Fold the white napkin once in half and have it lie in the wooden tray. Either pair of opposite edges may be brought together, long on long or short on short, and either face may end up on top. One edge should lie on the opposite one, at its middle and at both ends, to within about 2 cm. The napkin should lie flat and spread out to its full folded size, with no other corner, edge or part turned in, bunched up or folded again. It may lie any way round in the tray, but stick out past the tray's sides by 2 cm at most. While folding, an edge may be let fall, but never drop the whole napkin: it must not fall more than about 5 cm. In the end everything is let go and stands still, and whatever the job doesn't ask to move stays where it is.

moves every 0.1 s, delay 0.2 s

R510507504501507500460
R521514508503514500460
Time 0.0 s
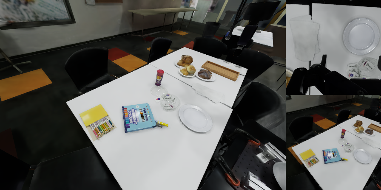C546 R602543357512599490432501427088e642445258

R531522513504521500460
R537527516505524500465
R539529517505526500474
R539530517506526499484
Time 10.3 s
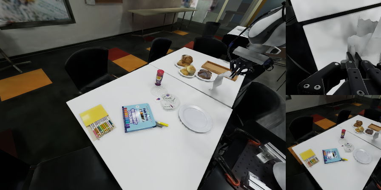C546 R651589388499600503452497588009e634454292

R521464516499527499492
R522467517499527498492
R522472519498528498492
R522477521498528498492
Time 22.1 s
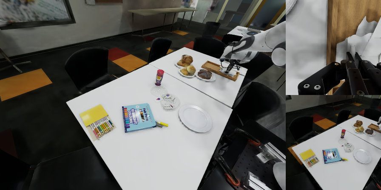C546 R703623453524595520564469570009e647523336

R498507509502498504492
R498507509502498503492
R498507509502498503492
R498506509502498503492
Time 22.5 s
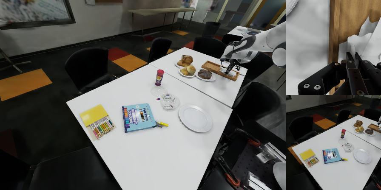C546 R703623453523596519565471570009e648523336

R498506508502498503492
R498505508502498502492
R498503507502498502492
R497502505
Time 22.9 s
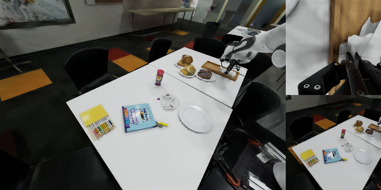C546 R704624454521596520564471571009e649525336

R497502502
R498502500
R498501499
R498501499
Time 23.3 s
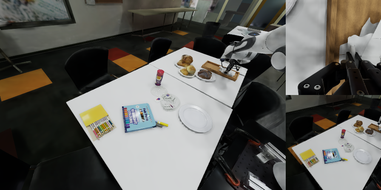C546 R703624455520596521564471571009e650526336

R499501499
R499501498
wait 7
R500500498500500500518
R500500498500500500518
R500500499500500500518
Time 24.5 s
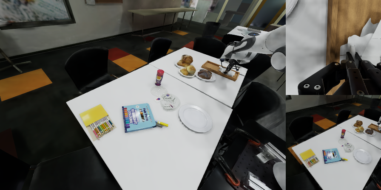C546 R703624455520596521564471571009e650527336

R501499499500500499509
R501498500
R501498500
R501498500
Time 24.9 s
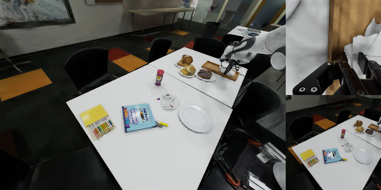C546 R703625455519596521564471571027e650527336

R501498500
R501498500
R501498500
R501498500
R501485499
